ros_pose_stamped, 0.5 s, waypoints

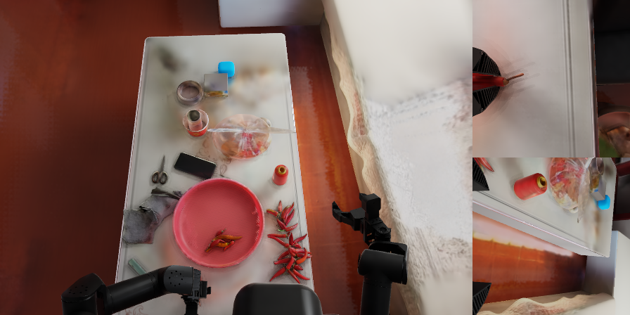R 480 -328 213, 79 23 -57, 27 -96 -1, 94. L 197 204 16, 0 0 -100, 6 100 0, 9. Camera 68 58 1440, 43 -1 -90, -3 -100 -1
right_pose: {position: {x: 0.4803, y: -0.3283, z: 0.2128}, orientation: {x: -0.877, y: -0.116, z: -0.461, w: 0.068}}
right_gripper: {position: 0.0944}
left_pose: {position: {x: 0.1974, y: 0.2045, z: 0.0164}, orientation: {x: 0.031, y: 1.000, z: -0.002, w: 0.001}}
left_gripper: {position: 0.0092}

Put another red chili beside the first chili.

left_pose: {position: {x: 0.1971, y: 0.2027, z: 0.0158}, orientation: {x: 0.027, y: 1.000, z: -0.003, w: 0.001}}
left_gripper: {position: 0.0213}
